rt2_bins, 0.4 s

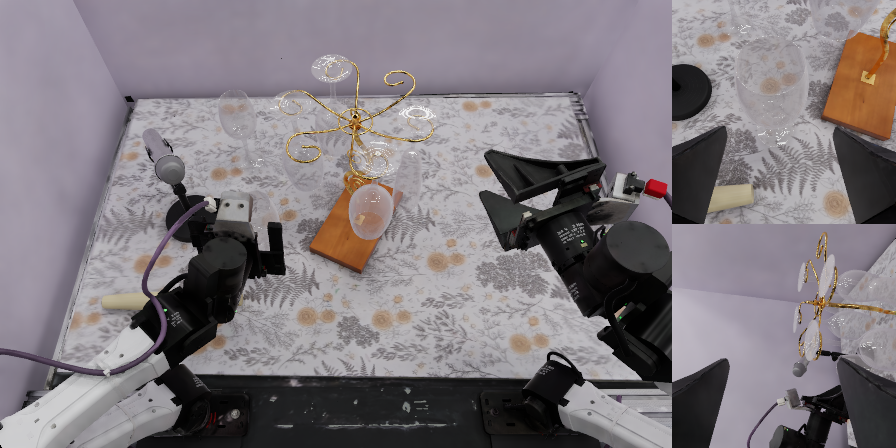R 210 -165 414, 96 29 0, 5 -16 -99, 89. L 256 189 194, 94 -11 -32, -11 -99 2, 89. Camera -169 26 934, 52 2 -86, 0 -100 -3

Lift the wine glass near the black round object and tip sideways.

0 128 128 128 128 128 128 0 128 128 128 129 128 128 0
